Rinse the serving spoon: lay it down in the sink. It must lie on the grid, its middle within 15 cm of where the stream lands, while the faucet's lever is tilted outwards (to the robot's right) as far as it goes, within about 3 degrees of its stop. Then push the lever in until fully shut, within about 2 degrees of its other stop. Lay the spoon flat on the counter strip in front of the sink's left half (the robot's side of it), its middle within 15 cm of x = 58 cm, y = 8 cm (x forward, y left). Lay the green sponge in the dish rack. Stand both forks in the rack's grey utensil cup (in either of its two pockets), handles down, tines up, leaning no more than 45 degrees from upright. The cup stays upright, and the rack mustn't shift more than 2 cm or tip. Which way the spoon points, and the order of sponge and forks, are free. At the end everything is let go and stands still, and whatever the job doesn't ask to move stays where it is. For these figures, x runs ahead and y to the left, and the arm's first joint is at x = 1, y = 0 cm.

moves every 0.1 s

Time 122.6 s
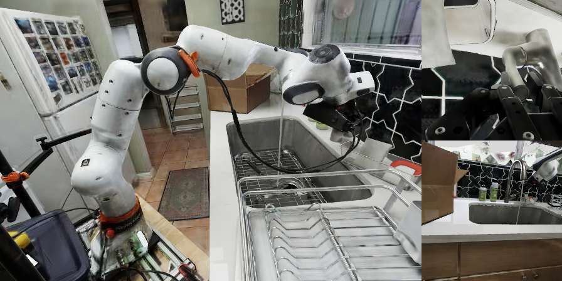C526 R618585423552576539455486588026e469516389

R478492515
R478493515
R477493516
R477493515
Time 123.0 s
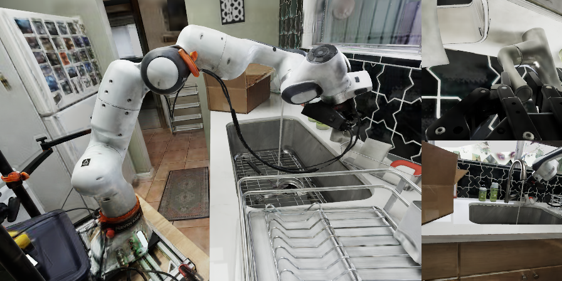C526 R618584424552576539455486588026e469516389

R478493514
R479494512
R479494510
R480494509
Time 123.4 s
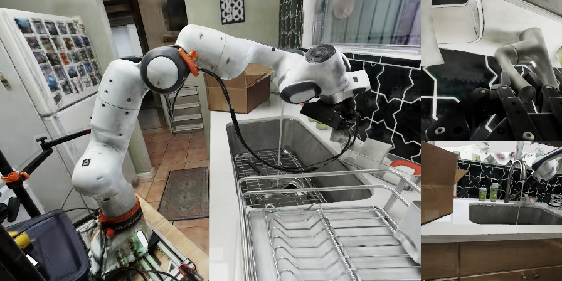C526 R617584426552576539455486588026e468516390

R480494508
R481495507
R483497503
R484497502
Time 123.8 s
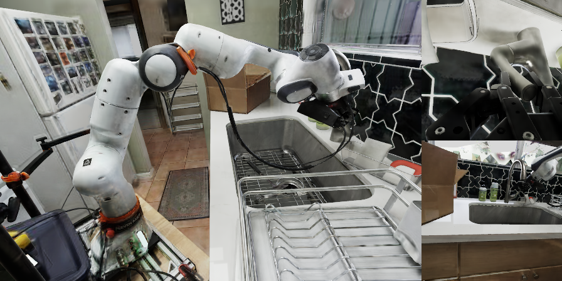C526 R616584427554576537456488589027e467515391

R484497502500499503500
R485496502501499503500
R485496502501499503500
R485496502501499503500
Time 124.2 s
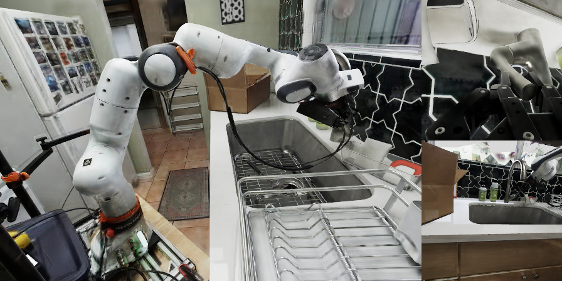C526 R615584427553576536456488589027e466514390

R486496502501499503500
R489497502
R492498503
R496502504
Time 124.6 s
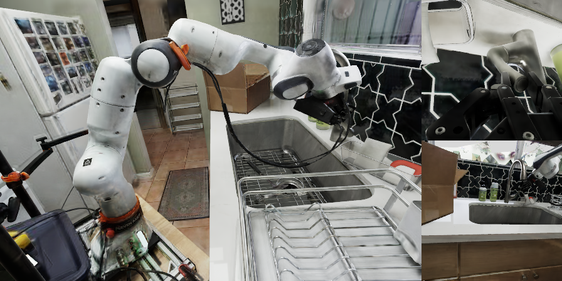C526 R612581426553577537456487589026e463511390

R500500500500500500500
R500500500
hold
R502504500
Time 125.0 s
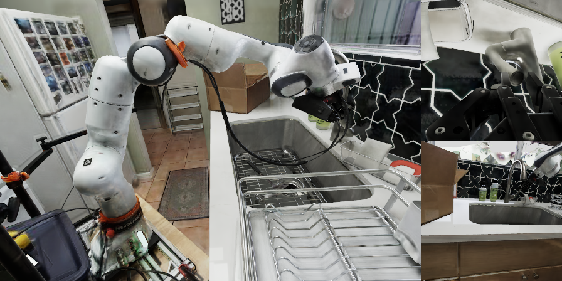C526 R611578426553576537456487589026e462510389

R504507501
R505509501
R506510501
R506510501
R494498495500501501500
R481487488500502502500
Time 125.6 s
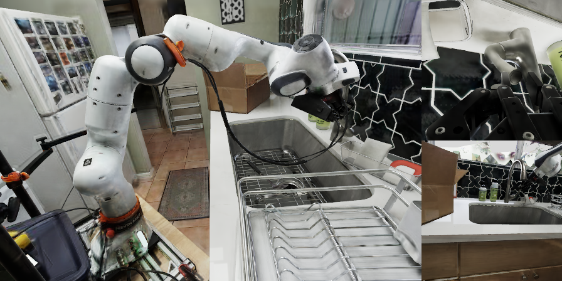C526 R610578426553576537456487589026e461509389

R467484485500506503516
R456482482500509504516
R449483481500511505513
R446493483501513506500
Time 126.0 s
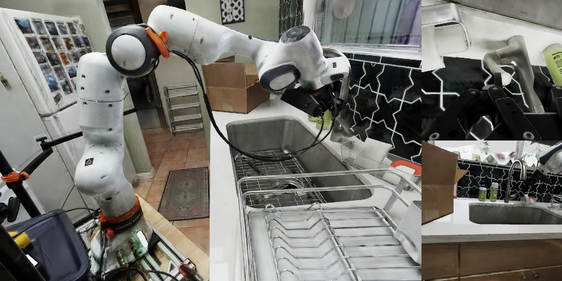C526 R599573423552579534465484592042e451503388

R446501484501515507500
R449507486501516506500
R452512490501517506500
R454515495501518506500
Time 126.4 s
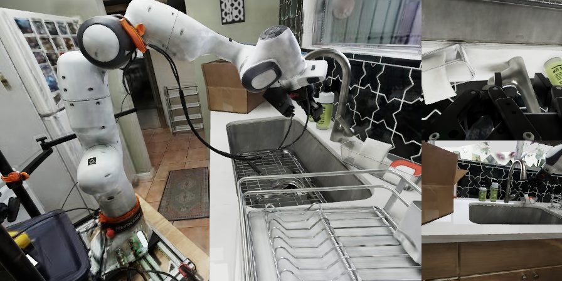C526 R584576421548583527481480596042e440497385

R462514497501516505500
R466516503501517505500
R469518507501518505500
R476516508501516504500
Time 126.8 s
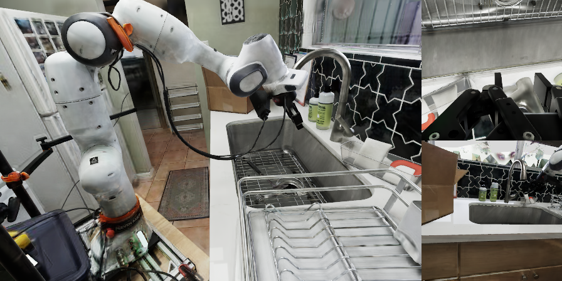C526 R572582423545587519499479598042e433495384

R479518514502516504500
R481519518502517504500
R484519519502516504500
R486521524502515504500
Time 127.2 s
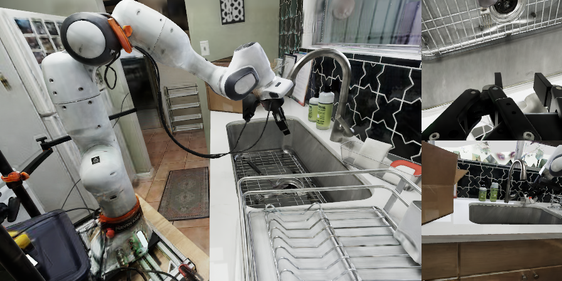C526 R564589429542590513517478596042e432494385

R488523527502515505500
R490525528502516506500
R493528530502516507500
R496530532501517507500
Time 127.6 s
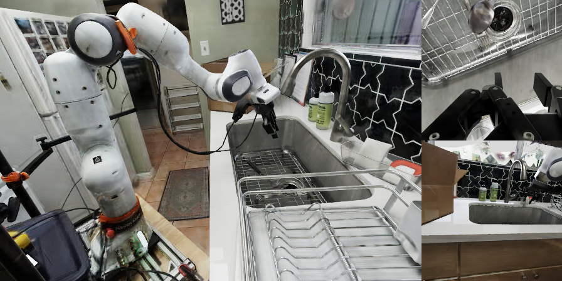C526 R556597438537593509533478592042e433495387

R499531532501516507500
R502531534501517507500
R504531535501517507500
R507529533500516506500
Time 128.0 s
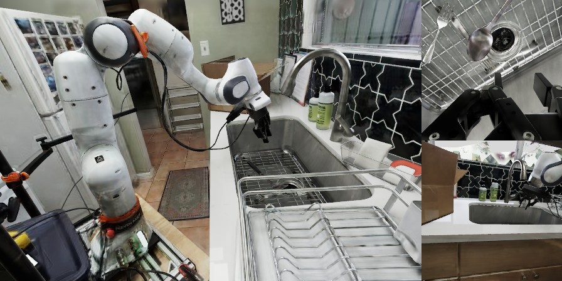C526 R551606447530595505549480585042e437497392

R508531534500517507500
R508532535501517507500
R510529532501516507500
R510531534501517507500
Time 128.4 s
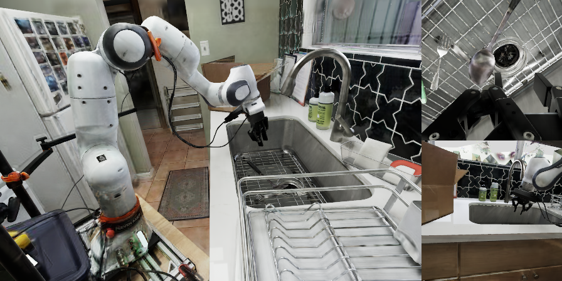C526 R548615456524597501564484575042e442500398

R510533536502518509500
R510529533502516508500
R510532535503517509500
R510535536503519509500
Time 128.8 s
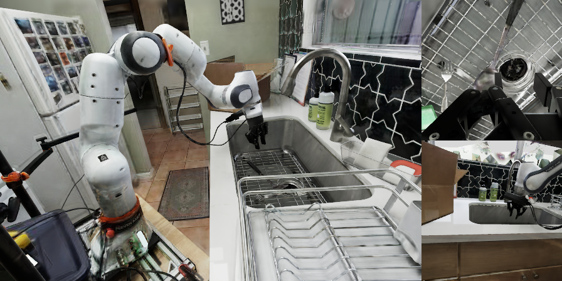C526 R546623463516599498576489564042e448505404

R511530532503516508500
R511534534503516508500
R511536534504516508500
R510535532504516508500
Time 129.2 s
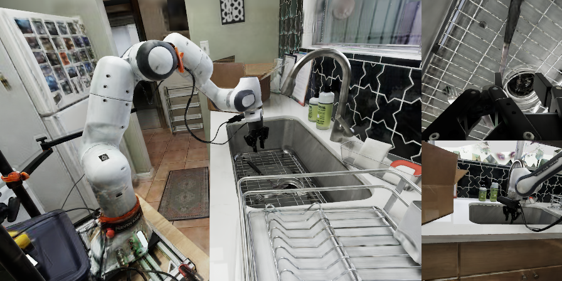C526 R545632470509600497586494550042e453511410

R511534528503513507500
R511531524503510506500
R511528521503508505500
R510524518503507504500
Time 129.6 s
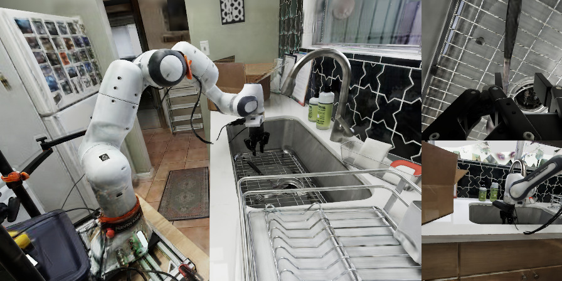C526 R546640475504600498591498542042e458517415

R510520516503506503500
R509517514503505503500
R509514514503504503500
R509514513503504503500
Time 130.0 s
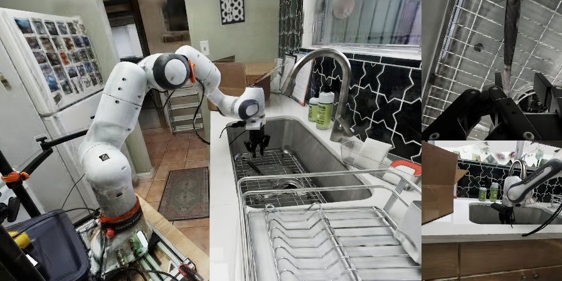C526 R546644476502600498592499539042e460520416

R508514513502504503500
R508514513502504503500
R508512512502503502500
R508509511503502502500
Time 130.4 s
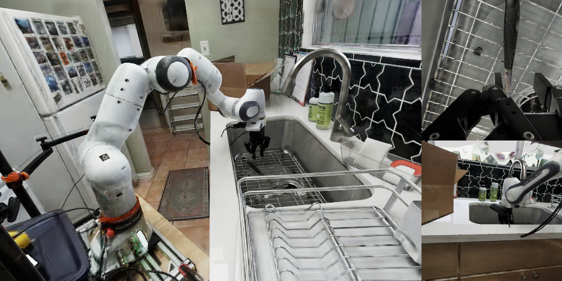C526 R546646477501600498593500537042e461522417

R508507510503502502500
R508505509503502501500
R508505509503501501500
R508505509503501501500
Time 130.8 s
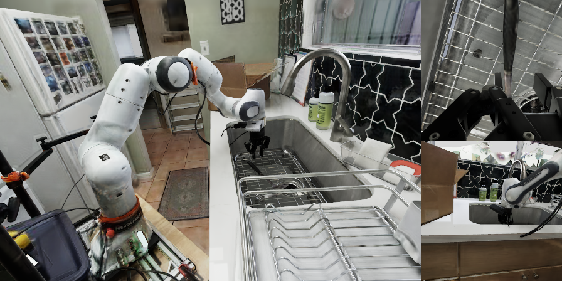C526 R546646478501600499593500536042e461522418

R508505507
R507505505
R505503502
R503501500
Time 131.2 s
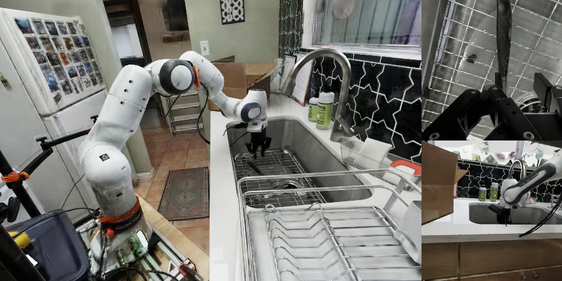C526 R547648480500600500594500535042e462524419

hold
R499498499
R498498499
R497498499
